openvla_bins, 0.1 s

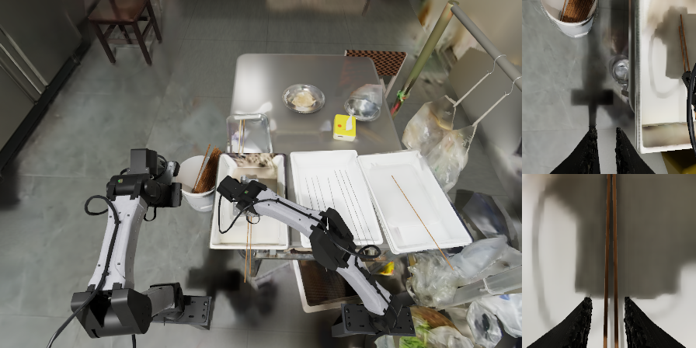R -42 122 996, 0 18 98, 100 2 0, 28. L -255 71 834, 16 17 97, 99 -3 -16, 18. Camera 951, 0 -55 -84

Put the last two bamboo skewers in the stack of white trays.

128 129 129 127 129 127 77 128 128 128 128 128 128 47
